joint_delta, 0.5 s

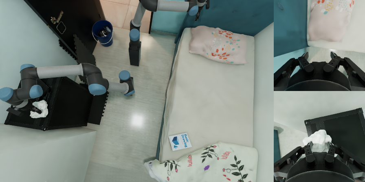R joints 28 -59 35 -77 -77 -51, -547 -756 920, -4 -27 -96, -99 16 -1, 56. L joints -169 -74 78 -104 -89 6, 610 511 782, 17 4 -98, 9 -100 -3, 85. Camera 221 -673 1881, -5 23 -97, 98 21 0

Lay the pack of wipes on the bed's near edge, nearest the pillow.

R562432601491516431460 L500500500500500500501
